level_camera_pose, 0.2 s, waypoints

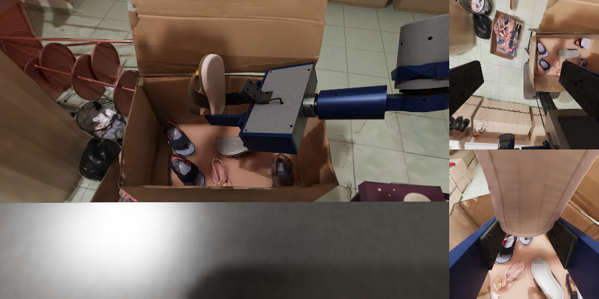R -13 348 267, -81 48 33, 38 0 93, 46. L -301 114 380, 4 100 -4, 100 -4 1, 86. Base. Head 0 63. Camera 628, 0 89 45, 100 0 0
R497587317419548533538500593046 L425529345504600496600496501086 B500500500 E500500

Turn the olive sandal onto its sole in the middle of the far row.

R497587317416546530528490595000 L425529345504600496600497501086 E500499
